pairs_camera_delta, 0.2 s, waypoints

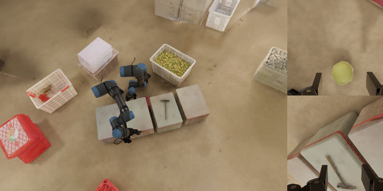R -49 349 1696, 59 10 80, -78 -16 60, 43. L -235 77 2365, -31 47 83, 13 88 -46, 56. Camera 2165, -7 -45 -89

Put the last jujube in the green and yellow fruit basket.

R: position x=+0 y=+0 z=+0 grip=-1 | L: position x=-6 y=+7 z=+13 grip=+1
